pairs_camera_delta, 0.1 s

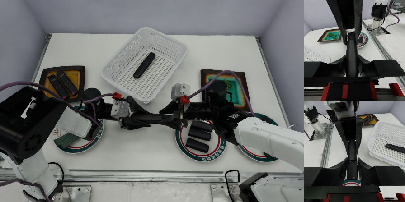R 34 54 617, -96 3 28, 12 -86 49, 33. L -15 64 646, 99 11 -3, -11 92 -37, 35. Camera 707, 1 -47 -88

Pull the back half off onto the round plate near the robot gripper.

R: position x=-6 y=-20 z=-29 rotation rx=+5.4 ry=-3.3 rz=-0.2 grip=-13 | L: position x=-8 y=+7 z=+17 rotation rx=-6.2 ry=-3.6 rz=-0.5 grip=-35
